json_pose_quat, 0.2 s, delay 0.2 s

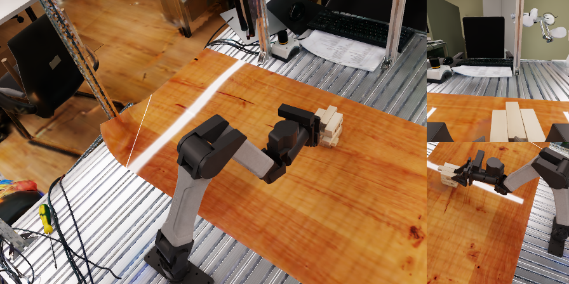R 552 -69 73, 99 10 -7, 10 -99 -1, 38. Camera -165 -516 1002, 41 53 -74, 63 -76 -19
{"arm": {"position": [0.552, -0.069, 0.073], "rotation": [0.037, -0.729, -0.035, -0.682], "gripper": 0.038}}

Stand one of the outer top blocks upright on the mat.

{"arm": {"gripper": 0.017}}
